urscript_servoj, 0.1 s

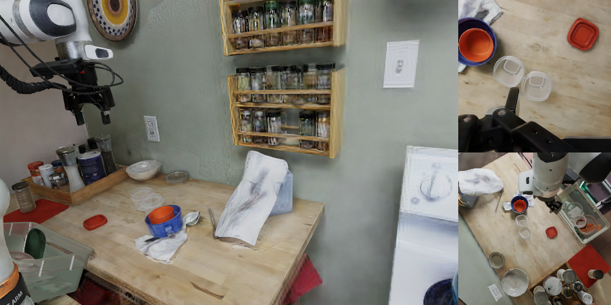R joints 9 -29 10 -135 4 106 2, 372 140 329, -1 -2 -100, -24 97 -2, 87. Camera -92 -620 496, 78 53 -33, 53 -84 -9
servoj([0.1526, -0.5060, 0.1777, -2.3623, 0.0718, 1.8489, 0.0351])
rq_move(2)

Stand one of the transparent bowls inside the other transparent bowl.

servoj([0.1564, -0.4598, 0.1532, -2.4170, 0.0519, 1.9529, -0.1342])
rq_move(0)
